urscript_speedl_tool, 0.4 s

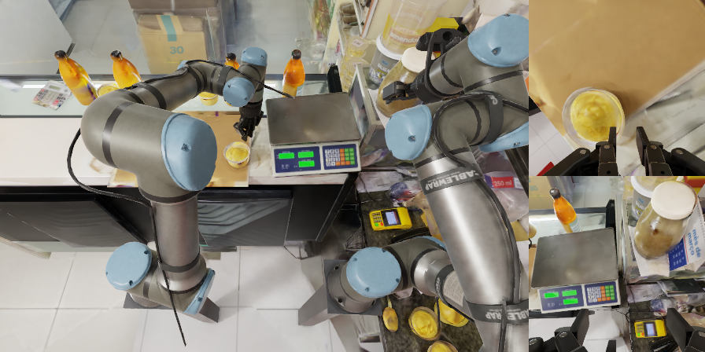R 357 532 532, 3 87 50, 100 -2 -3, 88. L -57 853 672, -12 98 -15, 63 19 75, 26. Camera 956, 1 86 51, 100 -1 0

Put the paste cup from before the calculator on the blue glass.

speedl(in_tool([0.000, 0.000, 0.000, 0.00, 0.00, 0.00]), a=5) # right
rq_move(0) # right
speedl(in_tool([0.004, -0.004, 0.089, 0.00, 0.00, 0.00]), a=5) # left
rq_move(186) # left
